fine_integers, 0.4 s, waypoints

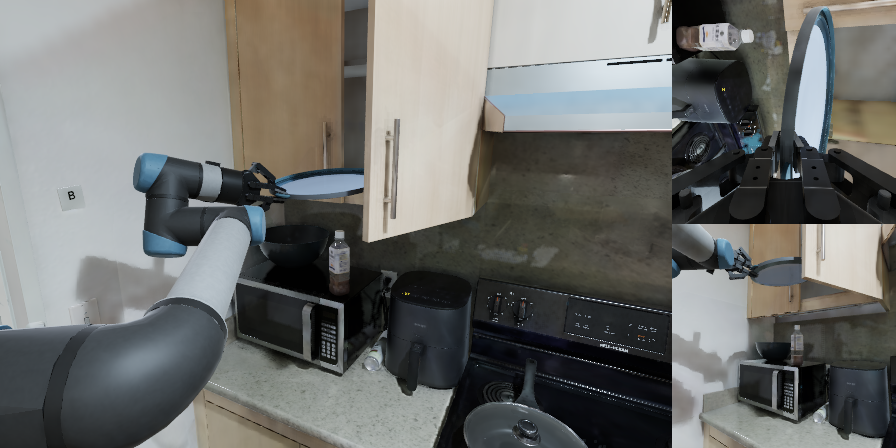R 394 75 663, 78 -57 -25, 20 -15 97, 10. Camera -410 -302 806, 93 28 -23, 28 -96 0
39379,7497,66326,16707,8467,6622,993

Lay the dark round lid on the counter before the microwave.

43940,15927,52787,16507,9879,7335,6
